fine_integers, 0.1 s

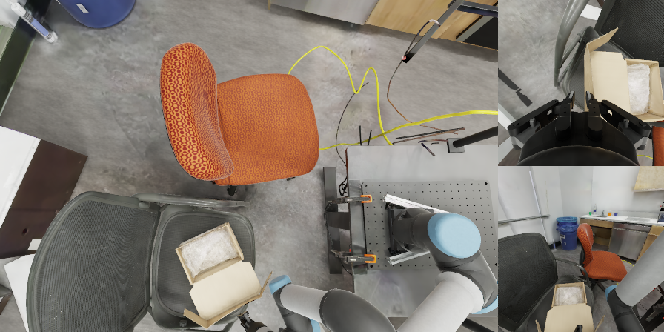R 594 337 630, 44 -6 -89, 38 -89 25, 25. Camera 557 -74 1868, 0 -15 -99, -100 2 0
59414,33674,62980,28276,6575,6420,2506

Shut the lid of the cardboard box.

60083,31410,64424,29573,6963,7161,3255
